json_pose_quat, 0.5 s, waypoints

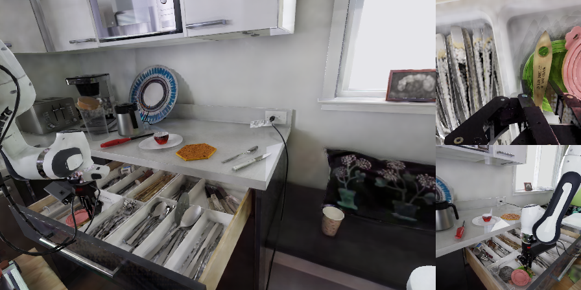R 316 192 -134, -5 -1 -100, -2 100 -1, 26. Camera 86 -599 412, 74 56 -39, 58 -81 -6
{"arm": {"position": [0.316, 0.192, -0.134], "rotation": [0.027, 0.010, -1.000, 0.007], "gripper": 0.026}}

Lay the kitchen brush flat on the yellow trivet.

{"arm": {"position": [0.321, 0.196, -0.143], "rotation": [0.020, 0.007, -1.000, 0.001]}}
